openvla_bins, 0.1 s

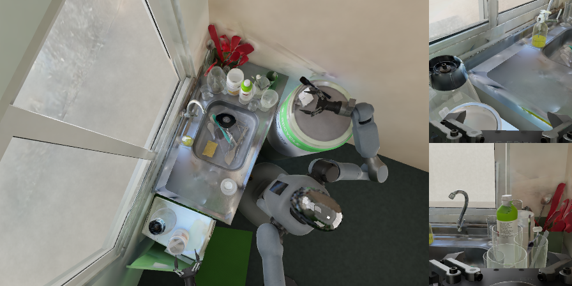R 469 -228 1220, -92 -25 29, 29 -95 13, 103. L -153 570 1185, -25 -73 63, 95 -31 2, 102. Camera 1454, -1 -13 -99

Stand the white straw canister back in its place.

128 128 128 128 128 128 255 122 137 133 128 127 122 255
